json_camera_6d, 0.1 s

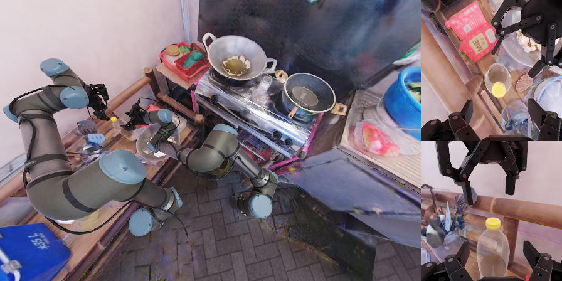R -546 -129 829, -97 2 25, 9 -91 41, 88. L -605 -154 773, -5 39 92, 45 83 -32, 87. Camera 984, 5 -39 -92
{"right": {"position": [-0.546, -0.129, 0.829], "rotation": [-0.235, -0.423, -0.875, 0.088, -0.906, 0.414], "gripper": 0.088}, "left": {"position": [-0.605, -0.154, 0.773], "rotation": [0.892, -0.397, 0.217, 0.449, 0.832, -0.324], "gripper": 0.087}}

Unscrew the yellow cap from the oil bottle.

{"right": {"position": [-0.556, -0.116, 0.844], "rotation": [-0.209, -0.387, -0.898, 0.055, -0.922, 0.384], "gripper": 0.088}, "left": {"position": [-0.605, -0.154, 0.773], "rotation": [0.892, -0.396, 0.216, 0.449, 0.832, -0.326], "gripper": 0.087}}
